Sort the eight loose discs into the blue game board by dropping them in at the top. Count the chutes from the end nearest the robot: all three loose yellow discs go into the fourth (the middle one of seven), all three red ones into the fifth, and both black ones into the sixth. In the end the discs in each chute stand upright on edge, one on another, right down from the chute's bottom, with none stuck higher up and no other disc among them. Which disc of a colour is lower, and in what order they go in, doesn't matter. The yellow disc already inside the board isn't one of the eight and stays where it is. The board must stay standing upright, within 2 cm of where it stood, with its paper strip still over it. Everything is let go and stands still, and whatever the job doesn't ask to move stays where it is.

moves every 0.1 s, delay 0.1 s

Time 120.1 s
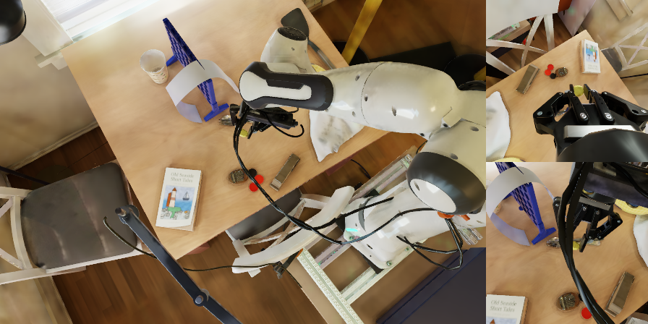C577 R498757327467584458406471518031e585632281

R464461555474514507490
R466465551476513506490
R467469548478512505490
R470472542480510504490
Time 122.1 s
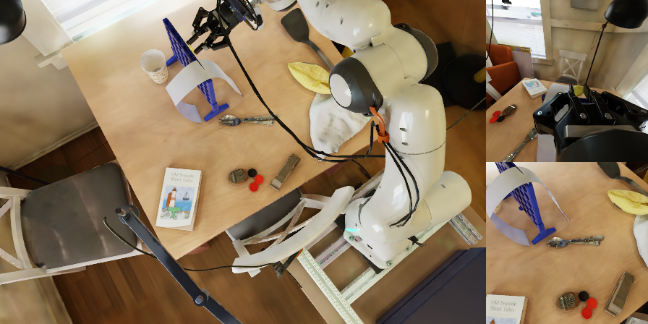C577 R462737384423527442438492578031e569668330

R489498514490504504490
R490497513491503504490
R492495512492503503490
R492494512492503503490
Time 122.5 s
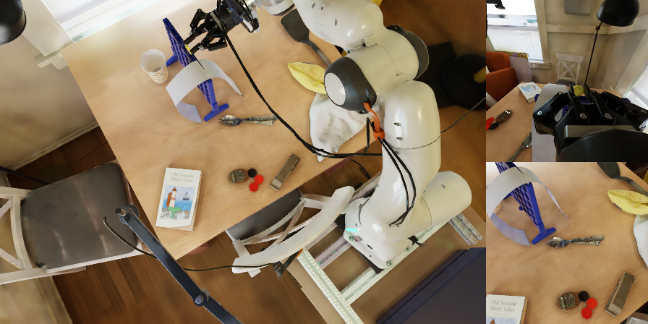C577 R459741386421521443441495581031e568673333

R493494512493503503490
R493494512493503503490
R493494512493503503490
R494492511494502503490
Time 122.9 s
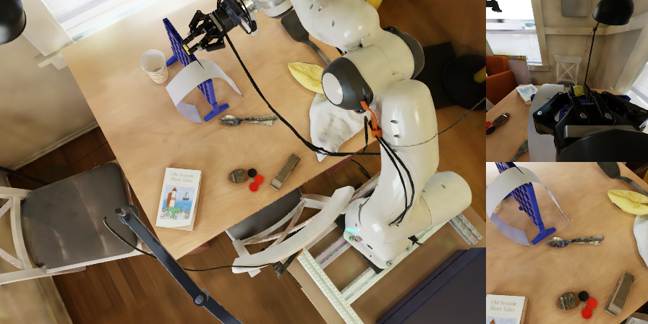C577 R457743388419518444443498582031e568676334

R496490510495502502490
R497488509496501502490
R497487508496501502490
R498486507496501502490
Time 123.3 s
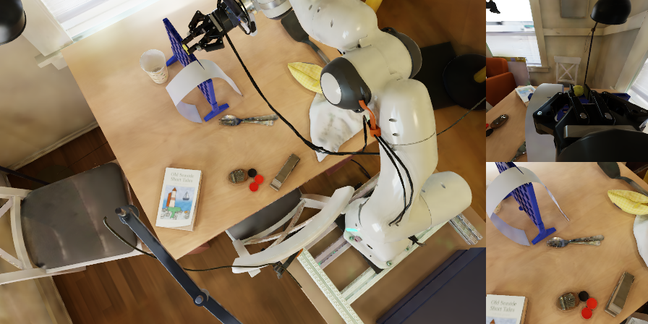C577 R457744388419517444443499582031e567678335

R498487507496501502490
R499489506497501502490
R500493504
R501496501
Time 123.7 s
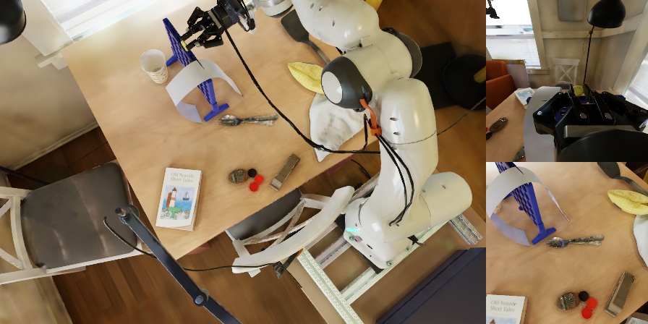C577 R456741390418515445444500583031e568679335

hold
hold
hold
hold
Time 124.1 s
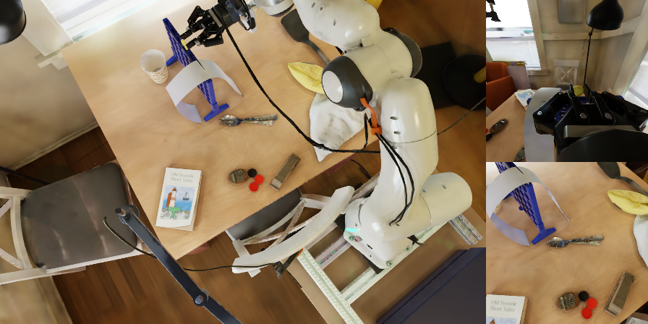C577 R456740390418513445444500583030e568679336

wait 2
R499501498
R499503497
R499504497
R499505497
R499507497
R499508498
R500509498
R500510498
R499510498
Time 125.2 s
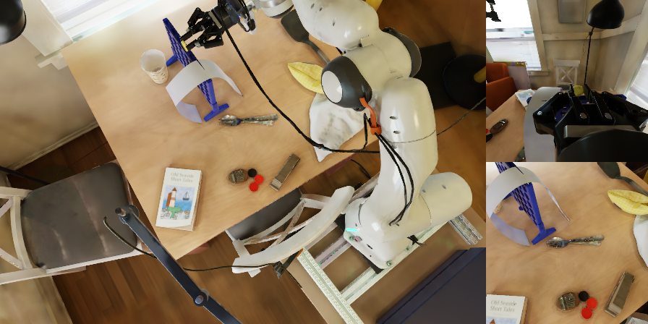C577 R456742390418513444444501583030e568680336

R499510498
R499508499
R499506499
R499505499
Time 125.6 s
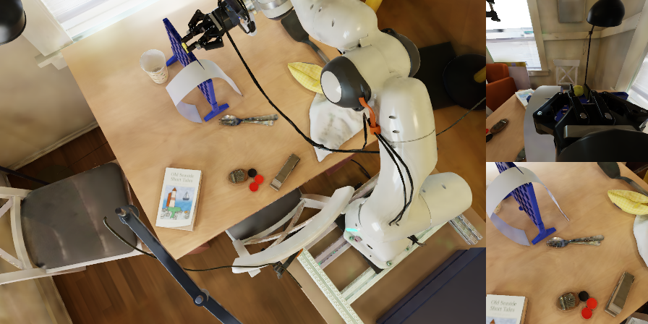C577 R456744390418513444444502583030e568681336

R499504500503500500490
R499504500503500500490
R499504500503500500490
R499504500
R499504500
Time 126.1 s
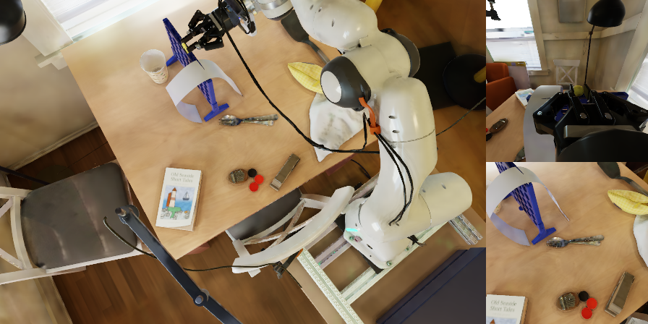C577 R456744390418513444444501583030e568681336

R499504500
R499503500
R500503499
R500502499
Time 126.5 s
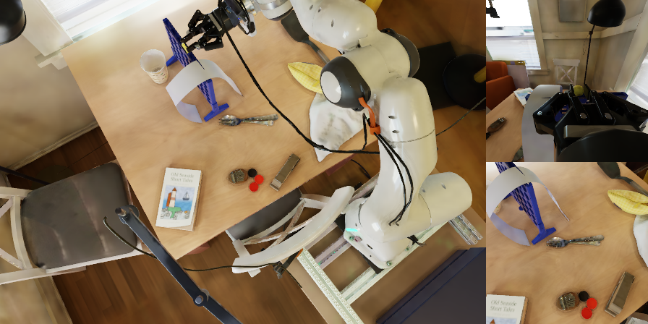C577 R456744390418513445444500583030e568681336

R501502499
hold
hold
hold
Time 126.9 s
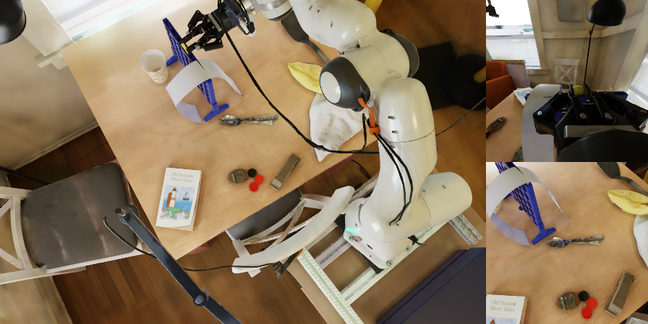C577 R456745390418514445444500583030e568681336

hold
R501500499500499500514
R501499499500499500514
R500499499500500500514
R500499499500500500506
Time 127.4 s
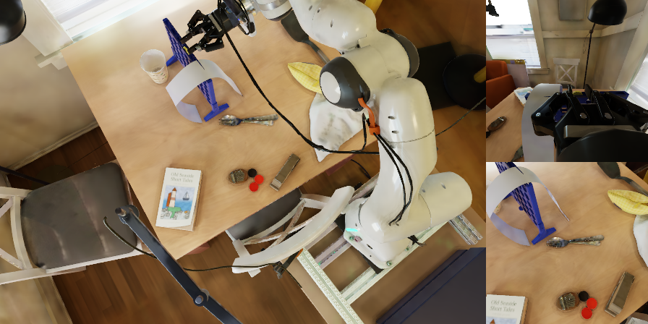C577 R456745390418514445444500583041e568681336

hold
hold
hold
hold
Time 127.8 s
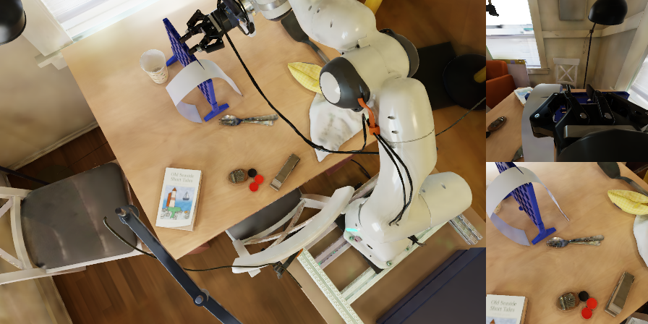C577 R456745389418514444444500583044e568681336

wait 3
R508488497503499498500
R514478495506497496500
R522473483509496493500
R528472472511495491500
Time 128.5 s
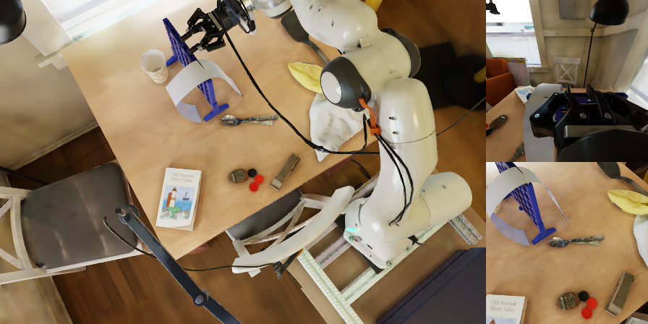C577 R457743389419518444443498582044e568678335

R532474462512495490500
R526483466509497492500
R526492462510497492500
R526499458511497491500
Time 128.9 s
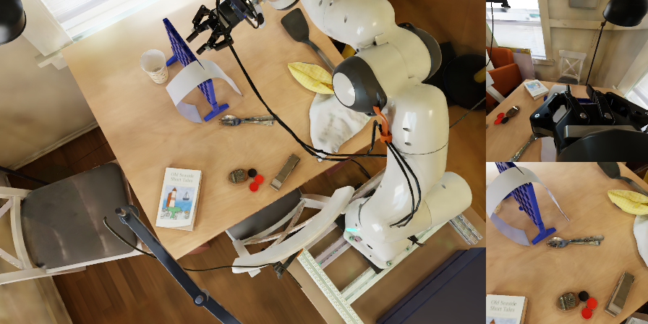C577 R464735383424529442438494578044e571665328

R528504453512496491500
R523503461509497492500
R523503459510497492500
R524506458511497492500
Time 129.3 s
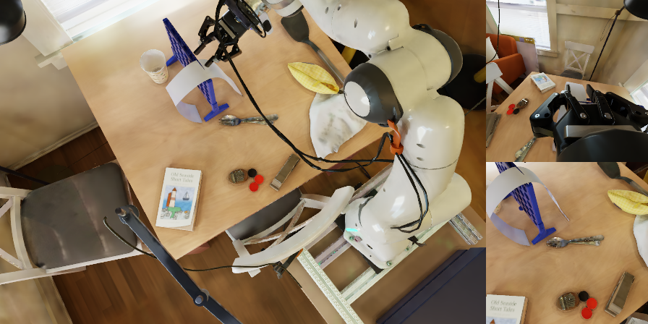C577 R470735372429541442434492575044e573654319

R526508453512497491500
R522506461510498493500
R522507460510497493500
R524509459511497492500
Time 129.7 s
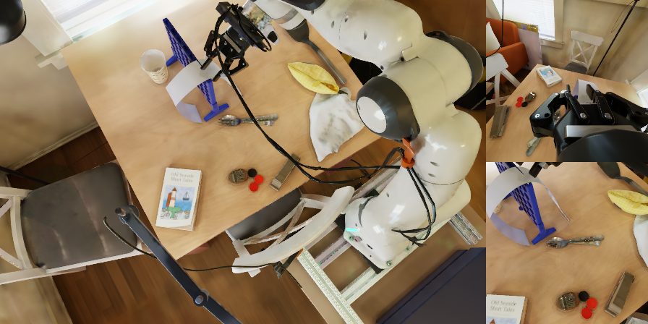C577 R475737362435552445431490572044e575645309

R526513455512496491500
R521510463510497493500
R520511461510496493500
R521512461511496493500
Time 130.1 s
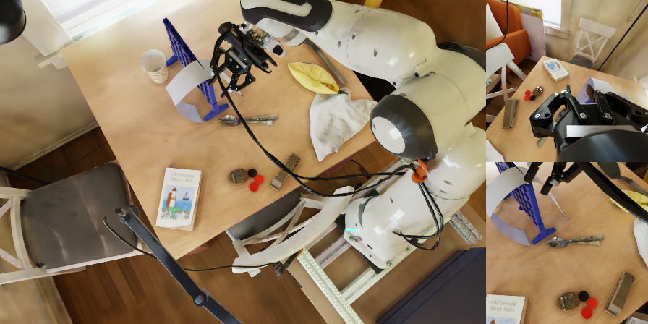C577 R481741351442562448427489568044e578639300

R523516457513496492500
R518512464510497494500
R518513462511496493500
R519515462511496493500
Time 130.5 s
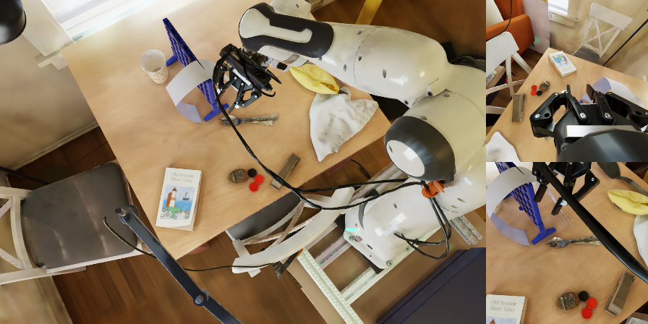C577 R486745341448571452424487564044e581635291

R521519459512495491500
R517515466510497493500
R517516465510497493500
R518518465511497492500
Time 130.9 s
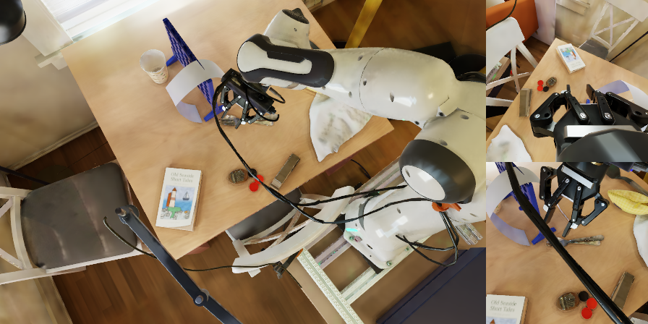C577 R490751331456579458420486558044e584632283

R520521462512497491500
R516516469510498492500
R516518468510498492500
R516520468511498492500
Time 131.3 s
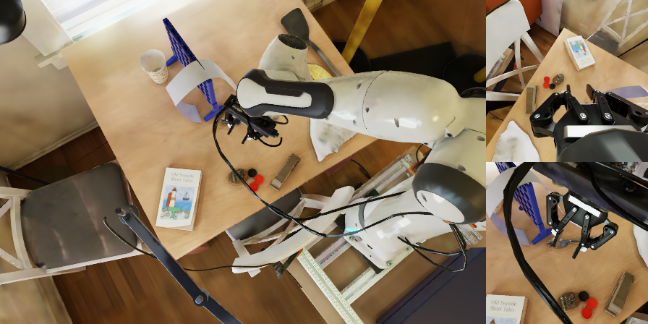C577 R495757322464586464416486553044e586631276

R517525466512497491500
R514520471509498492500
R514522472510498492500
R514524473510498492500
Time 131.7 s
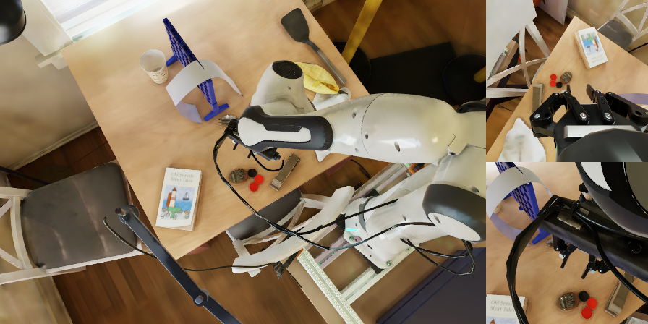C577 R499764313472592472413488548044e587630271

R515529470512497491500
R511524475509498493500
R510527476510498493500
R510531477510498493500
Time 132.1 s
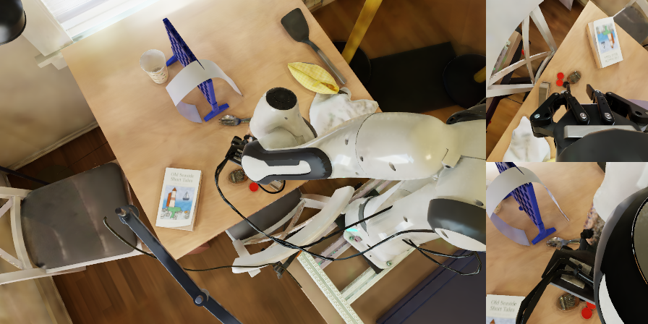C577 R503772305480596481410490543044e587630269

R510537475511497492500
R506532478508498493500
R504536479508498493500
R503540482508498493500
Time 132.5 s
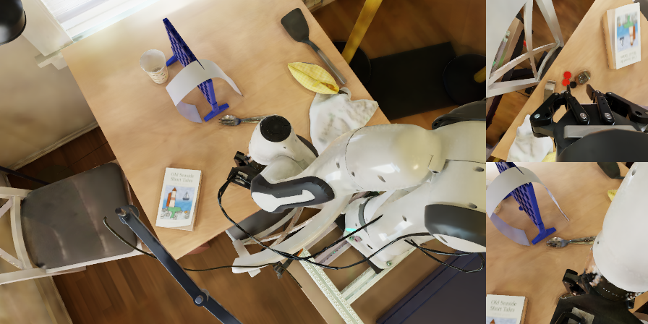C577 R507780299489599492408492538044e583631270

R503544481509498493500
R501539483506499494500
R499538486505499495500e463516535
R497535490504500496500
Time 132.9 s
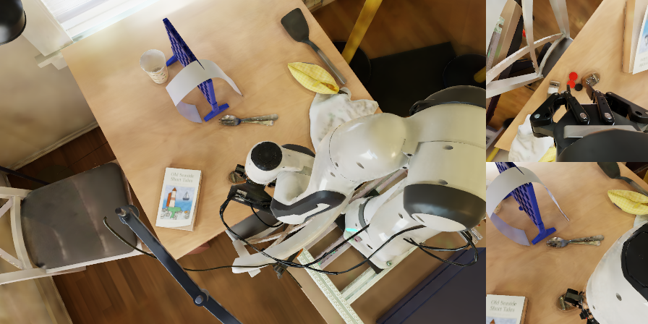C577 R509790296496600503406495533044e577633277

R493531493503500496500
R491528495503501496500
R490524497503501497500
R491521498503501497500
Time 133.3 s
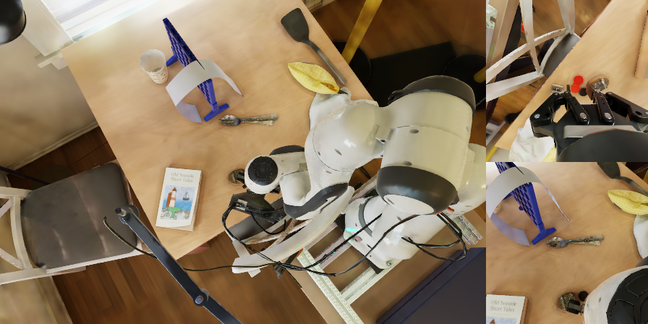C577 R511797293500600507405498532044e569636283

R492518499502500497500
R493517499502500497500
R493516500503500497500
R494516501503500497500
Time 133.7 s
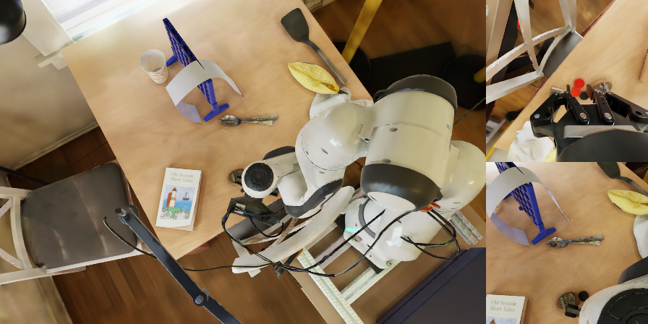C577 R510801292501600509405499531044e564639284

R494514501503501497500
R495511502502501498500
R495508502
R495506503
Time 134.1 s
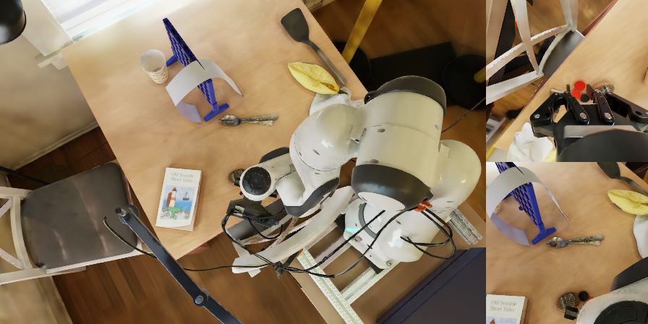C577 R510803292503599510405499530044e561640284

R495505503
R495505502
R496505502
R497504501
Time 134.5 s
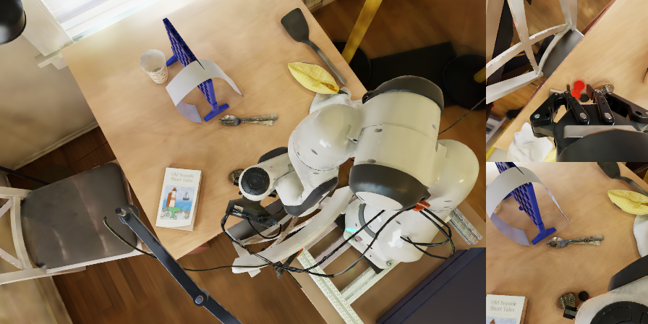C577 R509804292503599511405499531044e561641285

R498503500
hold
hold
hold
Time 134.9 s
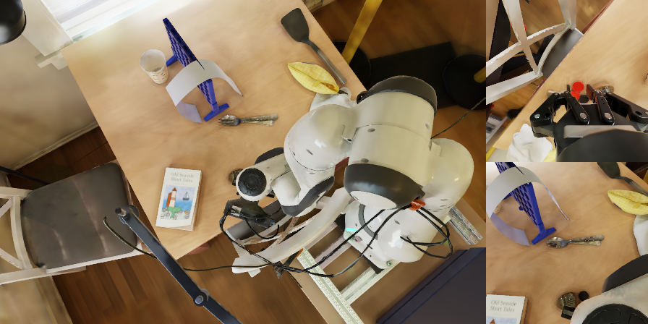C577 R509805293504599511405500531044e559641285

R501498500
R501498500
R501498500
R501498500
R501498500
R501498500
R501498500
R501498500
R501498500
R501498500
R501498500
R502499500
R502499500
R502499500
R502500500
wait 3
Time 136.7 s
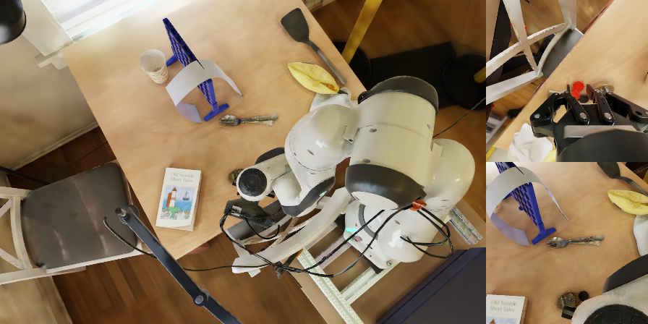C577 R509805292504599512405500531044e559641285

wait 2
R497501501500495500500
R494503502500491500500
R494503502500491500500
R493506503500493500500
R493509502499496500500
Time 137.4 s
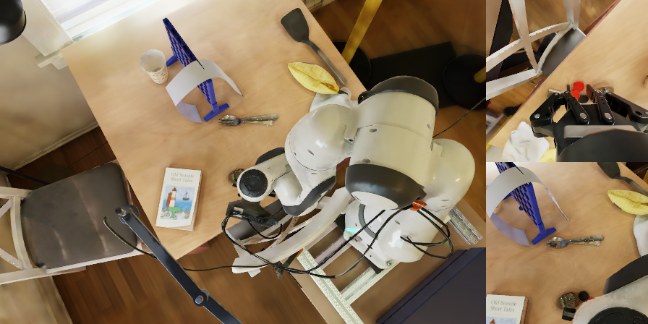C577 R509805292504599512403500526044e559641285

R493512502499497500500
R493513500
R492512499
R491511498
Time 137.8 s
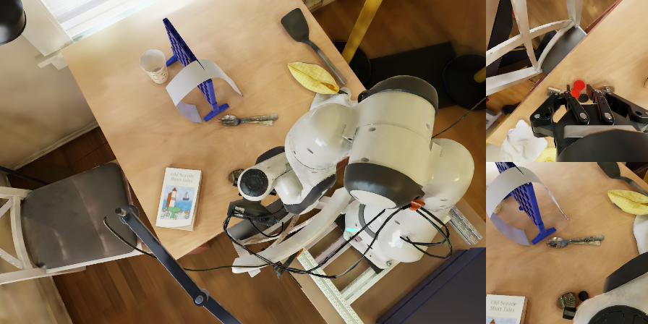C577 R510805294504599513403501524044e559642285

R491510497
R491509497
R491509497
R492508497
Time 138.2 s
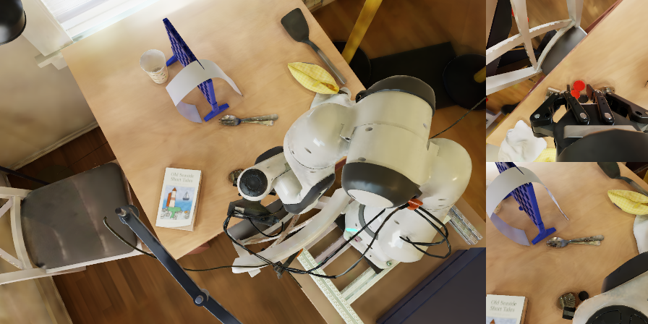C577 R509806294504599513403501523044e558642286

R494507498
R497504499
hold
hold
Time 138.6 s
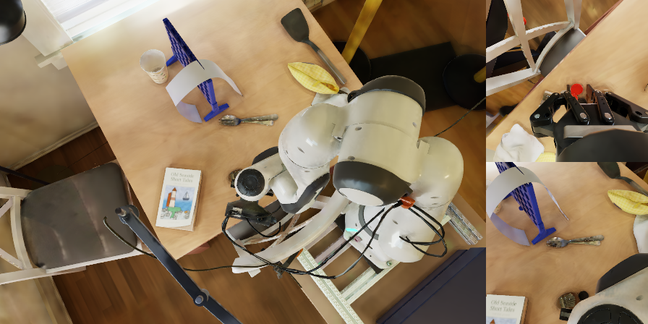C577 R507808293503599511403501522044e556644286

R500497500
R501497500
R501497500
R501497500
R501497500
R501497500
R501497500
R501497500
R501498500
R502499500
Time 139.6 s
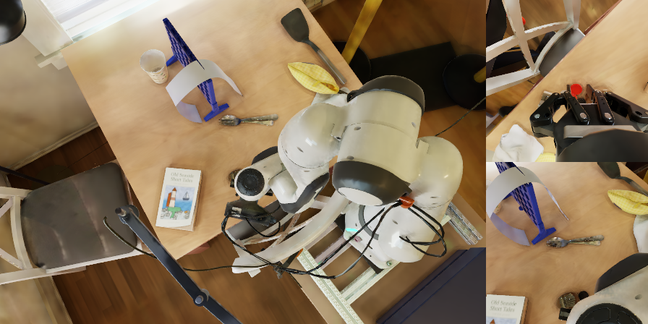C577 R507808293503599511403500522044e555644287

R503499499
R503500499
R503500499
hold
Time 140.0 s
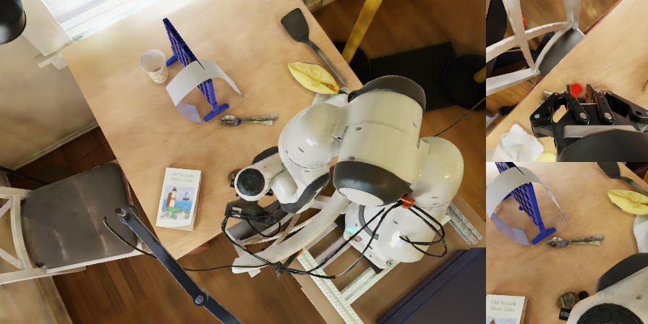C577 R507808293503599511403500522044e556644286

hold
hold
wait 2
R500502500
R500504500
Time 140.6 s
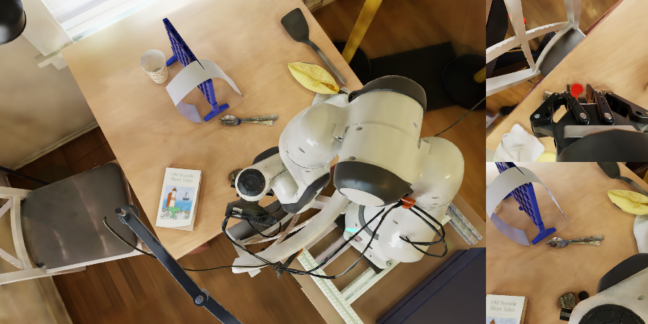C577 R507808293503599511403500523044e556644286

R500505500
R500506500
R500507500
R500508500
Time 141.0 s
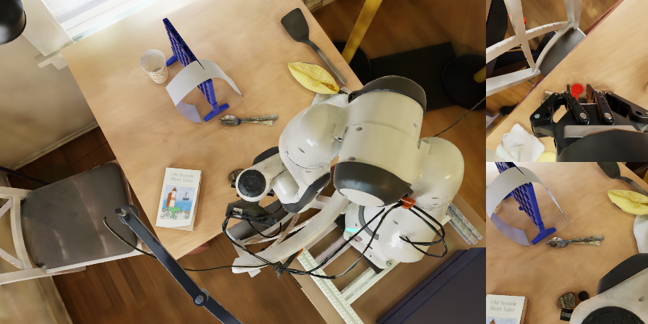C577 R508808293503599512403500523044e556644286

R500509500
R500509499
R499510499
R499511498
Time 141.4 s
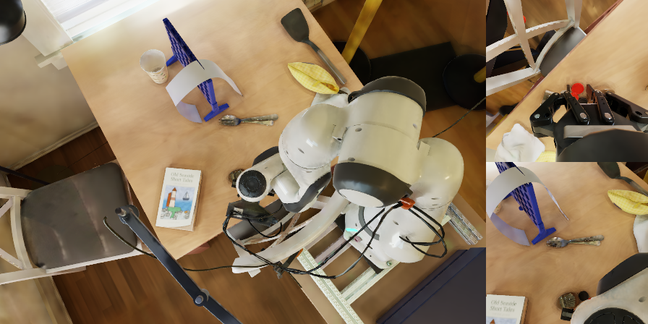C577 R508808293503599513403500523044e555644286

R498512498
R498512498
R497512499
R496512499
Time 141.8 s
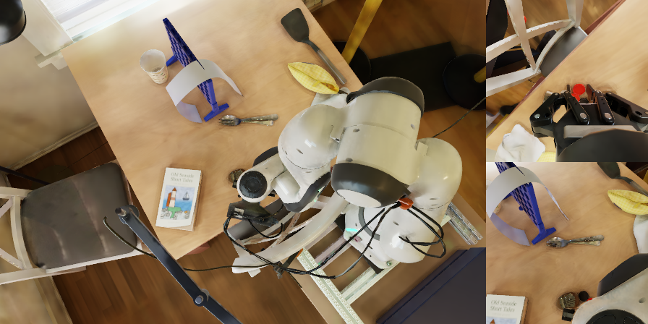C577 R509809293503599513403500523044e555644286

R495512500
R495512500
R494513500
R494513500
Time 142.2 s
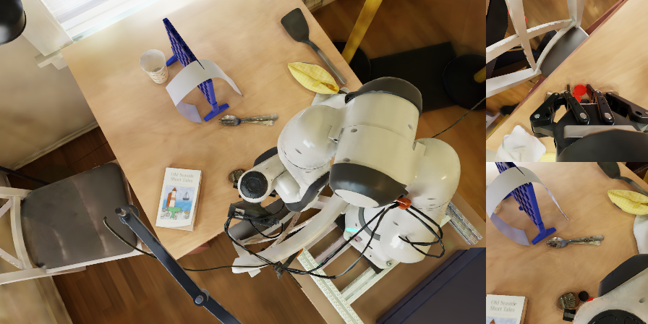C577 R509810293503599513403501523044e554645286

R493513500
R493513500
R493514500
R493515500
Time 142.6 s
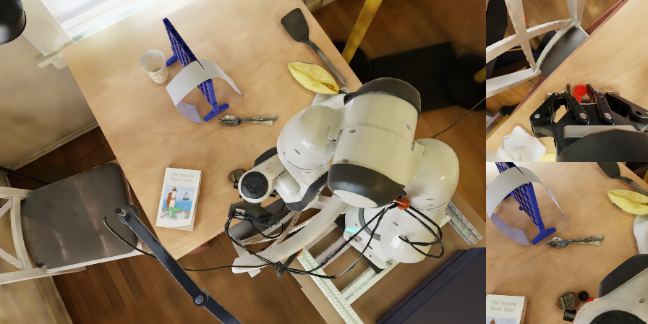C577 R509810293503599513403500523044e554645286

R500500500500500500500
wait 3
R497500500
R494502500
R494503501
R494505501
R494507501
R494508501500500500460
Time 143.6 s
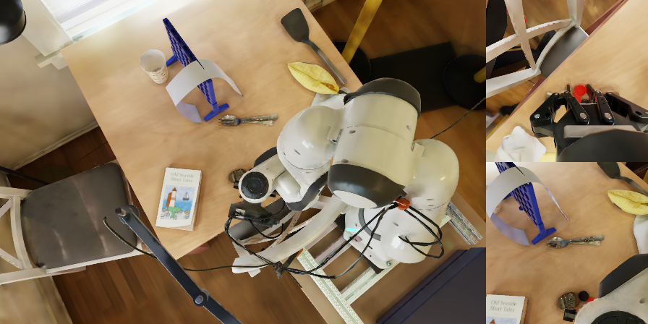C577 R509810293503599513403500523044e554645286

R494510501500500500460
R494510502500500500460
R495511502500500500470
R495511502499500500470
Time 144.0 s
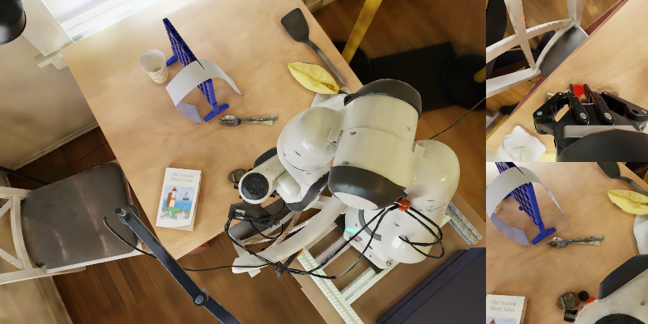C577 R509810293503599514403500523031e554645285

R495511502499500500470
R495511502
R495511502
R495511502
R495511502
R495511502
R495511502
R495510502
R495509502
R500500500500500500490
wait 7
R500487500
R500474500
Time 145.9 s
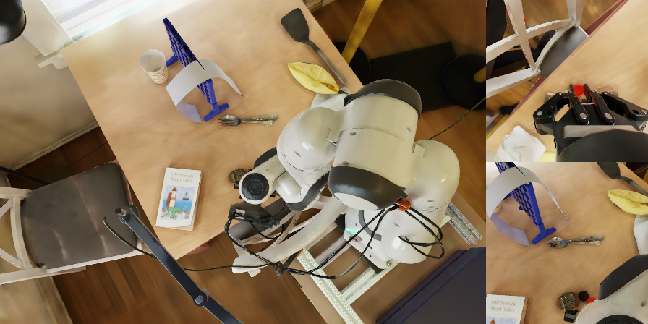C577 R509810293502599514403499523031e555644285

R498451505495502503490
R497433511489504507490
R496423525485505510490
R496419536483506512490e579466455
